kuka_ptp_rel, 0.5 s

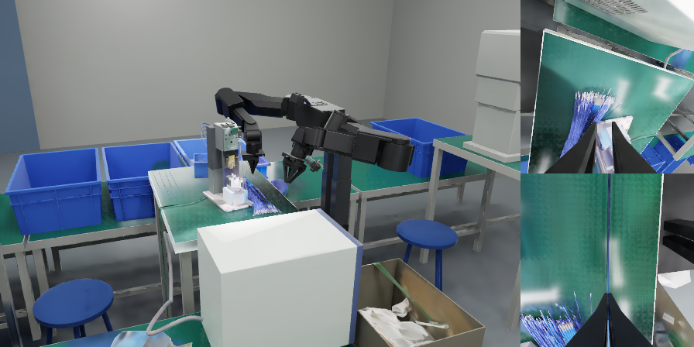R joints -92 35 112 -133 98 17 -73, 265 -106 34, 1 0 -100, -99 14 -1, 1. L joints 120 -89 -111 133 -104 25 79, 276 333 150, 38 1 -93, 86 35 36, 15. Camera 891 1754 739, -32 -88 -34, -94 34 0

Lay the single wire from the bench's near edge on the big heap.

R: PTP_REL {A1 -0.98, A2 -0.13, A3 0.97, A4 0.36, A5 -0.51, A6 -0.52, A7 0.93}
R: GRIP(0.0)
L: GRIP(15.3)
